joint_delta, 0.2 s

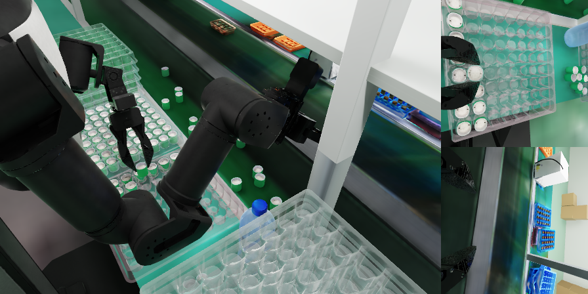R joints -21 -7 1 -122 -2 83 11, 594 -228 219, 80 11 -59, 15 -99 1, 92. L joints -8 44 -54 -145 -26 66 -65, 211 30 86, -4 -50 -86, -100 9 0, 30. Camera 51 -633 756, 39 62 -68, 84 -54 -1

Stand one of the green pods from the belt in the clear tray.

L515507494487493504508489
